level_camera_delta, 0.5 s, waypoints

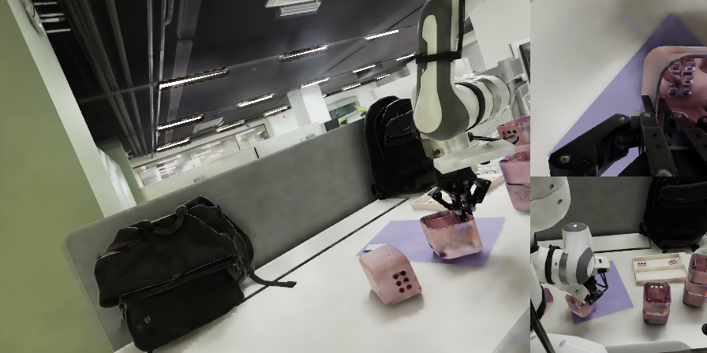R 407 317 631, -3 100 0, -98 -3 21, 4. Camera 399, -3 7 100, 93 36 0

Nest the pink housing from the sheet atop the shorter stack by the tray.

R580413524507487507496
